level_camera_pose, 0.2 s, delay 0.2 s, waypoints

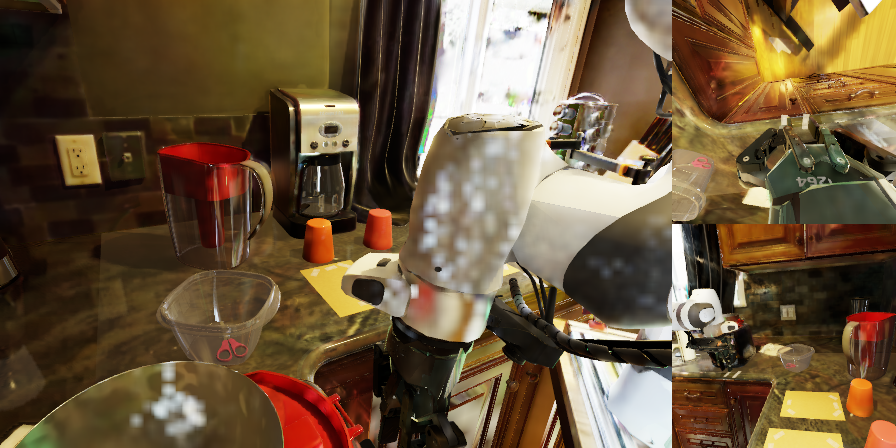R 78 372 289, -12 99 -4, 32 0 -95, 32. Camera 416, 1 37 93, 100 -4 0
R519593322488599496532500405032

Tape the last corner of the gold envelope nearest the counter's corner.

R516600316487599495534500406031
